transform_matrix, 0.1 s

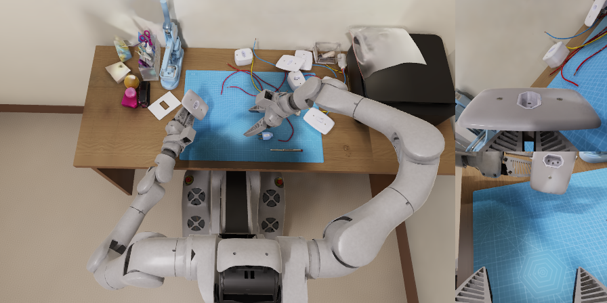R 510 -46 137, 7 55 -83, 98 -20 -5, 99. L 606 192 85, 94 -28 -19, -33 -64 -70, 12. Camera -15 55 1252, 34 -1 -94, 1 -100 2
right matrix: 0.192 0.979 0.071 0.510 0.811 -0.199 0.550 -0.046 0.553 -0.048 -0.832 0.137; gripper: 0.099
left matrix: -0.070 -0.327 0.942 0.606 -0.718 -0.640 -0.275 0.192 0.693 -0.696 -0.190 0.085; gripper: 0.012

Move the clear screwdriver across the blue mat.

right matrix: 0.157 0.986 0.061 0.497 0.819 -0.164 0.550 -0.081 0.552 -0.036 -0.833 0.135; gripper: 0.100
left matrix: -0.103 -0.315 0.944 0.607 -0.740 -0.610 -0.284 0.193 0.665 -0.727 -0.170 0.089; gripper: 0.000
